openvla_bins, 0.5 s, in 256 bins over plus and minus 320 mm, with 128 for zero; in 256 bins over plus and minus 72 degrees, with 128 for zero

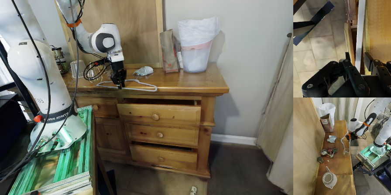R -156 -69 883, 11 87 47, 40 -47 78, 33. Camera 347, -11 -88 -46

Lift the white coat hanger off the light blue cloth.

128 128 128 128 128 128 96
